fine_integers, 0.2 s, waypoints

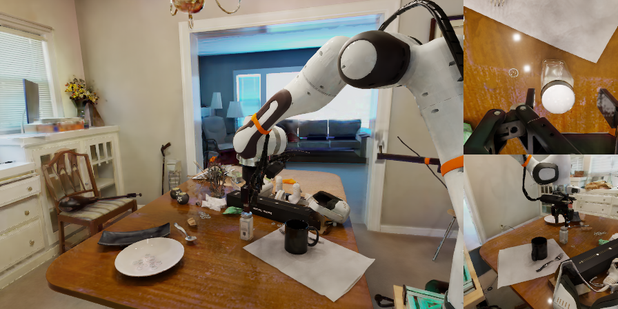R 579 -281 133, 4 0 -100, -4 100 0, 69. Camera 210 561 519, 46 -87 -19, -88 -47 -1
57935,-28079,13311,-575,31051,7,6852

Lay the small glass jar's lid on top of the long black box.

58783,-28179,13378,106,31306,-42,6808
